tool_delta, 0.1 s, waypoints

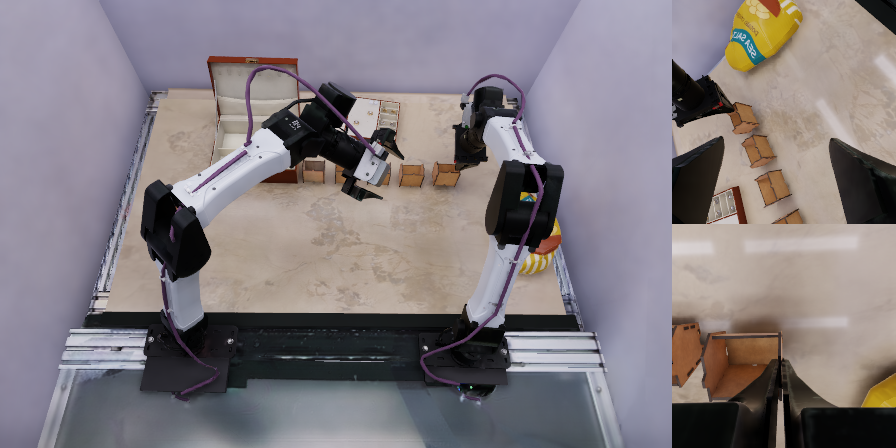R 338 888 647, 0 92 40, 100 2 -3, 2. L 119 693 475, 88 43 -22, -44 51 -74, 85. Camera 960, 2 88 47, 100 -2 0

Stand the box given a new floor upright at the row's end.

R501501503498506501498 L496500502499501499501
